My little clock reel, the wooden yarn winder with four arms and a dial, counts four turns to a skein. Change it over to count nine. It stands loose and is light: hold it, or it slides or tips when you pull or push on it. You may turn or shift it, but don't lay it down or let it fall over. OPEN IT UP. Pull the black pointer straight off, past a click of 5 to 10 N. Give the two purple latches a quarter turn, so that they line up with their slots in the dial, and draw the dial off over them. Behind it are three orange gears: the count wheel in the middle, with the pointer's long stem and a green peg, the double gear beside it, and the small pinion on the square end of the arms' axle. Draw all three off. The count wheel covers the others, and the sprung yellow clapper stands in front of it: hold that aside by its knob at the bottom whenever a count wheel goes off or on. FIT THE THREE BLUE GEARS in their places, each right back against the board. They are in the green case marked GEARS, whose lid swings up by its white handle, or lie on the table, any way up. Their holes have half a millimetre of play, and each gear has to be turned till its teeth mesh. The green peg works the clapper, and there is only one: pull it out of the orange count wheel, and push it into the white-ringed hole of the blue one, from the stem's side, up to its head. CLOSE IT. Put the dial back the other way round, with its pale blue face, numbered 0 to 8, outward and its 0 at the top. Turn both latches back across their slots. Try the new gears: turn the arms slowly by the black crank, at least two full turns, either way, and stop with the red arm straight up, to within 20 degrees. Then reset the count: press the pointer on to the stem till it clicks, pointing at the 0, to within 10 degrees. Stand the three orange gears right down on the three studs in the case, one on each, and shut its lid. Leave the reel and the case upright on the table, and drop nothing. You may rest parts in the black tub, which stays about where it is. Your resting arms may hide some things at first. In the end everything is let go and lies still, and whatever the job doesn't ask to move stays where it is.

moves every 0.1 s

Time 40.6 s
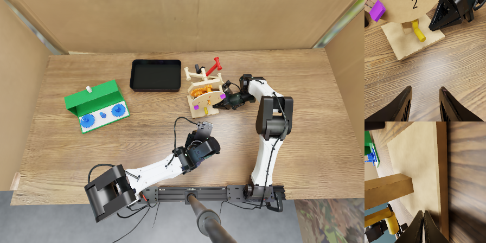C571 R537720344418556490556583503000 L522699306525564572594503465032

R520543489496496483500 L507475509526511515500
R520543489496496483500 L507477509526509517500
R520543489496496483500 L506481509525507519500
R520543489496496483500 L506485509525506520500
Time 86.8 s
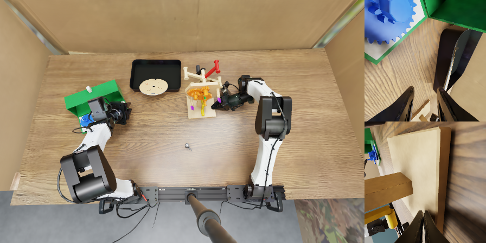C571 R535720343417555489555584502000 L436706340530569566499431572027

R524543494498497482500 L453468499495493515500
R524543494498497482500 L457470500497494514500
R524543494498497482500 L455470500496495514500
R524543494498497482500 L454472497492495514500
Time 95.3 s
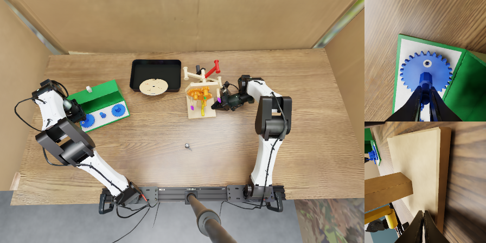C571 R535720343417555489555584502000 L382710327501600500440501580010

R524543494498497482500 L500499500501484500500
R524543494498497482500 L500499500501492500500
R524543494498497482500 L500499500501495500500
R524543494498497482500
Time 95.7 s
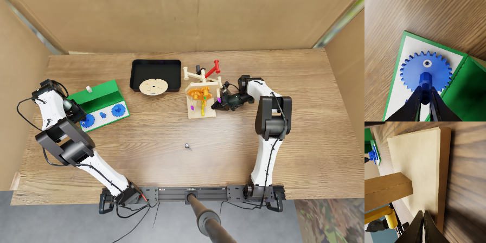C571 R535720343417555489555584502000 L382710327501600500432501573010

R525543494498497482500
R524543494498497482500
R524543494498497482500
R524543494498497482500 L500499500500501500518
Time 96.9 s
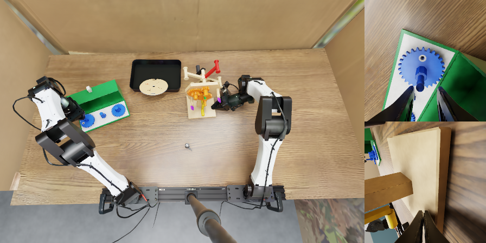C571 R535720343417555489555584502000 L381706328500600502431499572027

R524543494498497482500 L512470510505509510500
R524543494498497482500 L526474503502514512500
R524543494498497482500 L538478496499518512500
R524543494498497482500 L528486494498514509500
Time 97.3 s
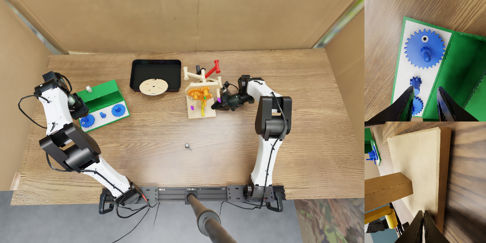C571 R535720343417555489555584502000 L389699329491599506441490580027

R524543494498497482500 L523489496499514512500
R524543494498497482500 L523492499501516515500
R524543494498497482500 L530491498501519517500
R524543494498497482500 L532489500501520517500
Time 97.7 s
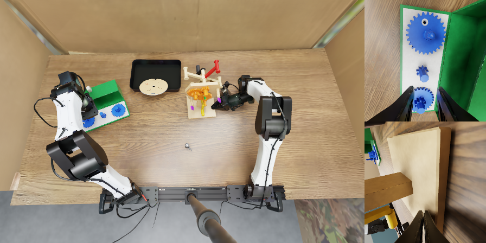C571 R535720343417555489555584502000 L399697330480597513456479588027

R524543494498497482500 L529490499501520518500
R524543494498497482500 L528493498501520518500
R524543494498497482500 L528495497501520519500
R524543494498497482500 L527495497501520519500
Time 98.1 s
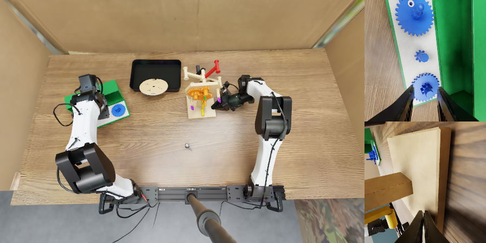C571 R535720343417555489555584502000 L409696331468592524480468593027

R524543494498497482500 L527495497501520519500
R524543494498497482500 L526495497501520519500
R524543494498497482500 L527495498502520520500
R524543494498497482500 L527495498502519520500
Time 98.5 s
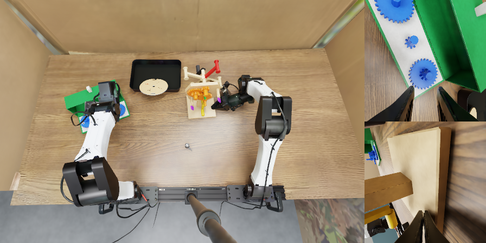C571 R535720343417555489555584502000 L420695332460583538506461592027

R524543494498497482500 L527495498502519520500
R524543494498497482500 L527494497502518520500
R524543494498497482500 L527494497502518521500
R524543494498497482500 L528493497502518521500
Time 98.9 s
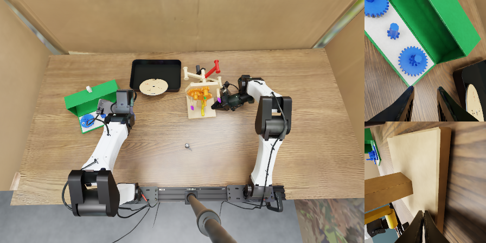C571 R535720343417555489555584502000 L431694333456573553531458585027

R524543494498497482500 L529493497502518521500
R524543494498497482500 L529492497503517521500
R524543494498497482500 L531491496504517521500
R524543494498497482500 L531491495504516522500
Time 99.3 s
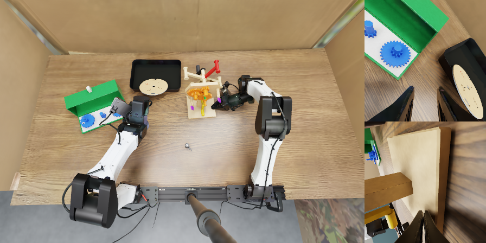C571 R535720343417555489555584502000 L444692334457561567555458573027

R524543494498497482500 L533490494504516522500
R524543494498497482500 L534489493504516523500
R524543494498497482500 L535488492505515522500
R524543494498497482500 L535488491505514522500
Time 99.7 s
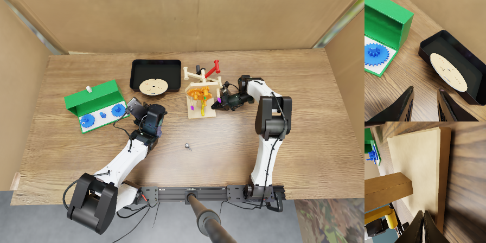C571 R535720343417555489555584502000 L458689334463547580574463556027

R524543494498497482500 L522491491503509518500
R524543494498497482500 L522491491503508517500
R524543494498497482500 L527490490504509517500
R524543494498497482500 L528491491504509516500
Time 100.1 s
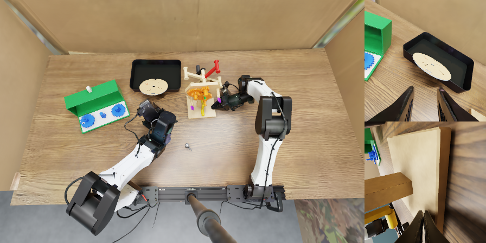C571 R535720343417555489555584502000 L468685332468536588585469543027

R524543494498497482500 L528493490503508516500
R524543494498497482500 L530494489503508517500
R524543494498497482500 L534496489503508517500
R524543494498497482500 L535499488502508518500
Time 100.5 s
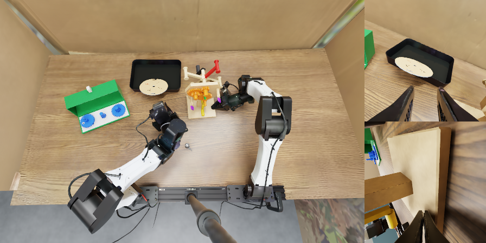C571 R535720343417555489555584502000 L481680330476525594592475530027

R524543494498497482500 L535500488502507518500
R524543494498497482500 L537499488502507517500
R524543494498497482500 L524501492501504514500
R524543494498497482500 L527498494501504513500
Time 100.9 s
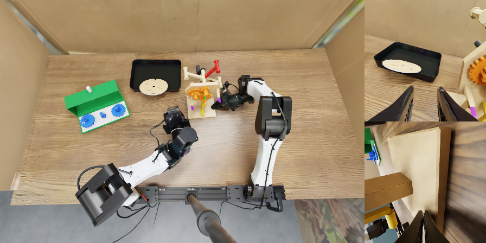C571 R535720343417555489555584502000 L491680326482520596597485521027

R524543494498497482500 L533494495503504511500
R524543494498497482500 L544492494504506511500
R524543494498497482500 L532492496503504509500
R524543494498497482500 L532494498502504509500
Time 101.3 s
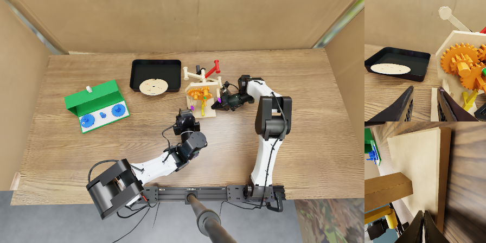C571 R535720343417555489555584502000 L502679325487515598599492514027

R524543494498497482500 L537494499502504508500
R524543494498497482500 L545494499502505508500
R524543494498497482500 L535496499502503507500
R524543494498497482500 L529497501502502506500
